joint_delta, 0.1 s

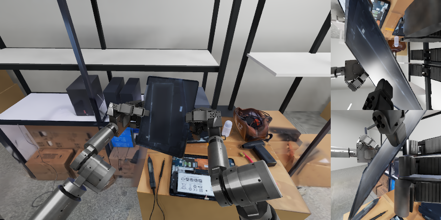R joints -90 120 -155 114 95 81 110, 504 -73 288, 40 91 -7, -72 36 59, 0, tips -61 -83 121, -59 -92 115, -31 -90 88, -6 -90 64. L joints -112 -89 -57 93 -158 31 -118, 564 62 267, -18 -97 15, 83 -24 -50, 48, tips -57 82 129, -64 134 124, -43 164 129, -11 105 33. Torso joints 257. Base. Camera 54 1 646, 81 0 -58, -1 -100 0

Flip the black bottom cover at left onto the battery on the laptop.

R500497497497492502505500t500500500i500500500m500500500r500500500 L499518500508483500500508t500499501i499503501m499503500r500500500 B500500500
